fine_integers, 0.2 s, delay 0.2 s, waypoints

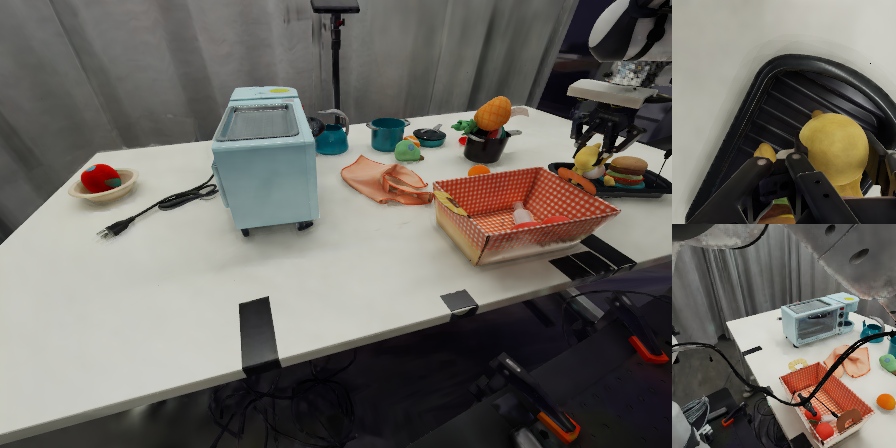R 470 -433 79, 0 0 -100, 100 -3 0, 43. Camera 141 390 382, 73 -31 -61, -41 -91 -2
47029,-43286,7938,22503,21889,5,4303

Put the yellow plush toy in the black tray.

47057,-43134,8057,22524,21921,30,316
